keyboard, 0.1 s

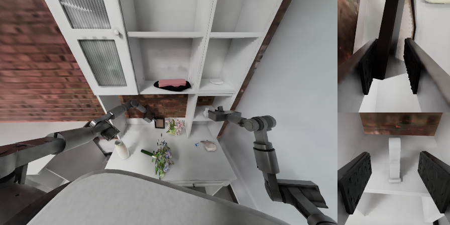R 343 436 593, -10 42 90, 99 0 11, 47. L -136 677 774, 51 82 26, 10 25 -96, 25. Base. Head 14 37. Camera 803, 0 60 80, 100 0 0

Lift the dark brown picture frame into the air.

R> x1 L> s5 x7
